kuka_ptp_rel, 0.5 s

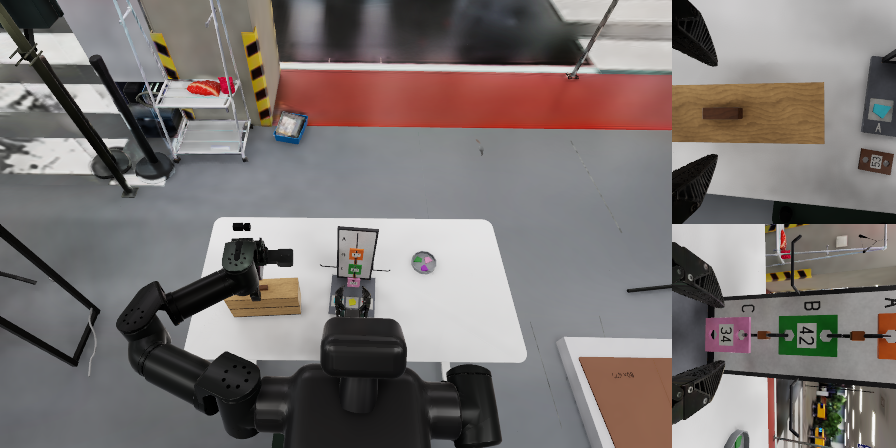R joints -8 -15 60 -92 -19 -5 -60, 458 -5 90, 98 -4 -18, -4 -100 1, 63. L joints -71 67 -78 -123 -9 60 -83, 409 307 171, 1 0 -100, -100 -8 -1, 95. Camera -123 37 1324, 57 2 -82, 4 -100 0

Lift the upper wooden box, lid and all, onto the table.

R: PTP_REL {A1 -2.78, A2 -0.07, A3 1.66, A4 2.09, A5 -2.32, A6 -1.12, A7 -0.71}
R: GRIP(62.3)
L: PTP_REL {A1 4.68, A2 -1.16, A3 0.50, A4 2.39, A5 0.86, A6 -0.92, A7 5.34}
L: GRIP(54.7)
